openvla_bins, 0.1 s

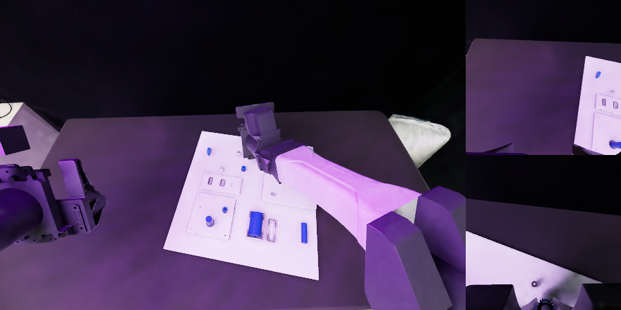R 54 -21 627, -16 -30 94, 98 -17 11, 17. L -255 83 328, -6 -27 96, 100 -7 4, 74. Camera 554, 0 -52 -85

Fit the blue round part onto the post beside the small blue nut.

127 127 128 128 128 128 0 128 128 128 128 128 128 254
